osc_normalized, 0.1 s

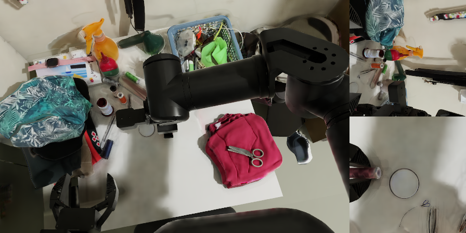R 371 13 26, 0 -1 -100, 100 -3 0, 18. L 264 218 184, 95 -18 -25, -18 -98 2, 94. Camera 157 29 820, 30 -6 -95, -18 -98 0

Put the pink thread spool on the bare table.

[0.000, 0.000, 0.000, 0.000, 0.000, 0.000, 0.19, 0.000, 0.000, 0.000, 0.000, 0.000, 0.000, -1.00]
